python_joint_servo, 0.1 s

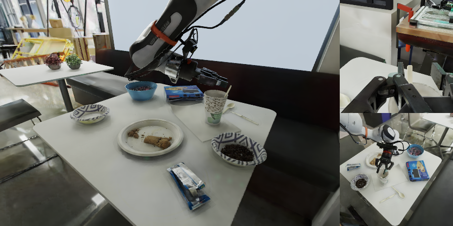R joints 13 72 -22 -57 -12 60 -32, 480 -120 171, -88 -39 -27, -40 92 0, 45. Camera 268 471 345, 55 -70 -45, -79 -62 0
arm.servo_j([0.220, 1.256, -0.384, -0.989, -0.201, 1.054, -0.554])
arm.gripper.move(0.045)

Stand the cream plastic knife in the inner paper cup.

arm.servo_j([0.190, 1.047, -0.396, -1.249, -0.144, 1.189, -0.508])
arm.gripper.move(0.047)
